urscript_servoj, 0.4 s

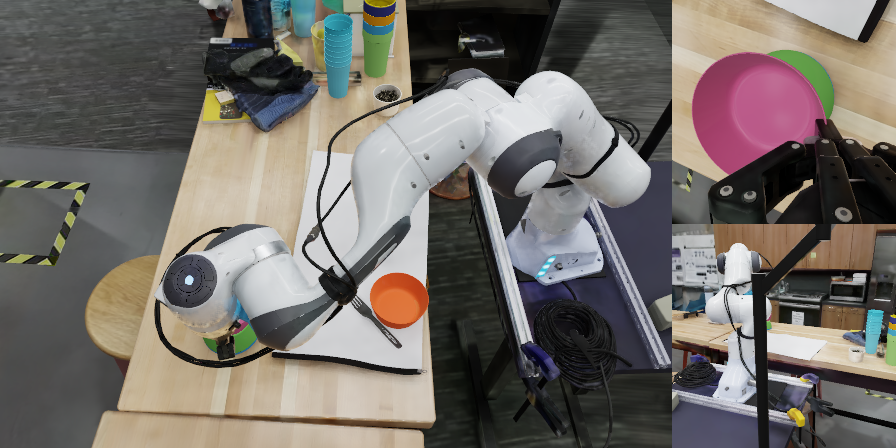R joints 28 42 -5 -73 -13 110 19, 684 237 108, 3 -28 -96, -17 95 -28, 2. Camera 515 693 1012, -4 -60 -80, -100 7 0
servoj([0.4842, 0.7371, -0.0948, -1.2737, -0.2263, 1.9239, 0.3243])
rq_move(248)

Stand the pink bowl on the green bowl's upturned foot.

servoj([0.4837, 0.7304, -0.0949, -1.2925, -0.2271, 1.9583, 0.3302])
rq_move(255)
